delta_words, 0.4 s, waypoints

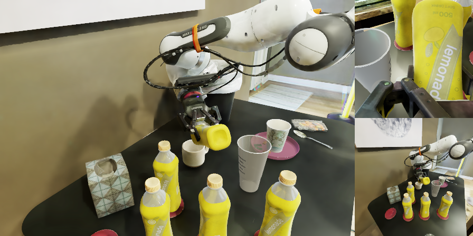R 76 375 595, 29 50 -82, -94 0 -33, 61. Camera 564, -2 46 89, 100 5 0

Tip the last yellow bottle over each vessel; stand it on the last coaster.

R right 9 up 18 near 9 tipaway 11 tipleft 4 close 40
